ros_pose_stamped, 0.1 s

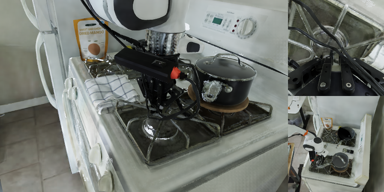R 529 -66 38, -2 0 -100, -25 97 0, 10. Camera 223 -380 349, 54 66 -52, 79 -62 4
pose: {position: {x: 0.5293, y: -0.0664, z: 0.0378}, orientation: {x: 0.125, y: -0.992, z: 0.000, w: 0.009}}
gripper: {position: 0.0102}

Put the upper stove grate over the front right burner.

pose: {position: {x: 0.5271, y: -0.0674, z: 0.0340}, orientation: {x: 0.127, y: -0.992, z: 0.000, w: 0.000}}
gripper: {position: 0.0000}
